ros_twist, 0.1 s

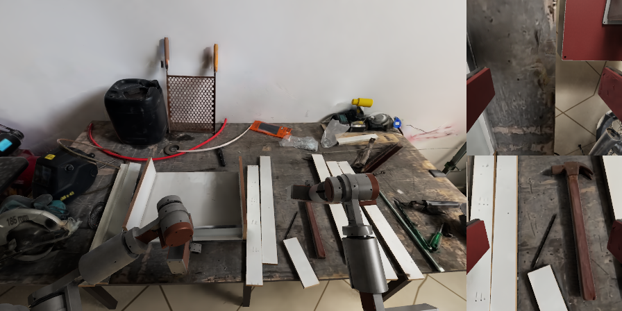R 588 -264 246, 57 -6 -82, -11 -99 0, 84. L 397 157 149, 0 -1 -100, -100 -1 0, 76. Base. Camera 57 -1 911, 76 1 -65, 1 -100 0

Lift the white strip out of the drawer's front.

right_twist: {linear: {x: 0.000, y: 0.000, z: 0.000}, angular: {x: 0.00, y: 0.00, z: 0.00}}
right_gripper: {position: 0.084}
left_twist: {linear: {x: 0.000, y: 0.000, z: 0.000}, angular: {x: 0.00, y: 0.00, z: 0.00}}
left_gripper: {position: 0.075}
cmd_vel: {linear: {x: 0.049, y: 0.004}, angular: {z: 0.00}}
